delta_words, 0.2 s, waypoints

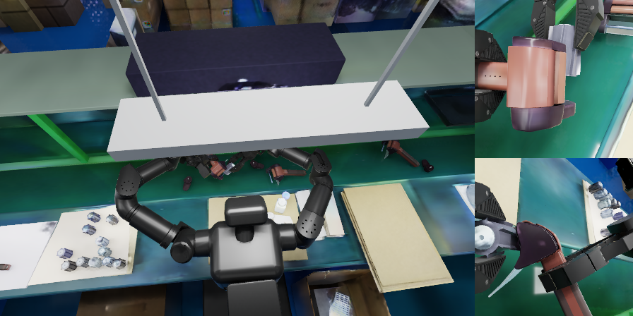R -51 1148 654, -72 60 -34, -27 21 94, 45. L -148 1138 693, 44 78 45, -71 61 -35, 31. Camera 1347, -1 85 53, 100 1 0

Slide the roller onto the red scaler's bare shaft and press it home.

R left 16 down 14 near 8 tipaway 0 close 45 L right 0 close 31
